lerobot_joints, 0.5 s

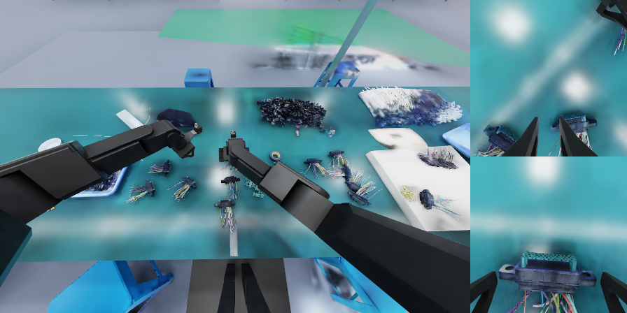R joints -29 -4 52 -61 -27 -42 68, 553 30 31, 21 4 -98, 8 -100 -2, 99. L joints 41 -46 -66 94 57 -1 -69, 521 223 130, 12 -12 -99, -70 -71 0, 20. Torso joints 33. Base. Camera 219 25 628, 50 0 -87, 0 -100 0
{"right_j1.pos": -28.9, "right_j2.pos": -4.5, "right_j3.pos": 52.1, "right_j4.pos": -61.4, "right_j5.pos": -27.5, "right_j6.pos": -42.0, "right_j7.pos": 68.2, "right_grip.pos": 99, "left_j1.pos": 41.0, "left_j2.pos": -45.9, "left_j3.pos": -66.5, "left_j4.pos": 93.7, "left_j5.pos": 56.6, "left_j6.pos": -0.6, "left_j7.pos": -68.7, "left_grip.pos": 20, "t1.pos": 33.0, "forward.pos": 0.0, "left.pos": 0.0, "turn_left.pos": 0.0}

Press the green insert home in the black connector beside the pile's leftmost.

{"right_j1.pos": -29.2, "right_j2.pos": -4.4, "right_j3.pos": 52.5, "right_j4.pos": -60.6, "right_j5.pos": -27.3, "right_j6.pos": -42.3, "right_j7.pos": 68.5, "right_grip.pos": 100, "left_j1.pos": 41.0, "left_j2.pos": -46.0, "left_j3.pos": -66.6, "left_j4.pos": 93.7, "left_j5.pos": 56.6, "left_j6.pos": -0.5, "left_j7.pos": -68.6, "left_grip.pos": 21, "t1.pos": 33.0, "forward.pos": 0.0, "left.pos": 0.0, "turn_left.pos": 0.0}
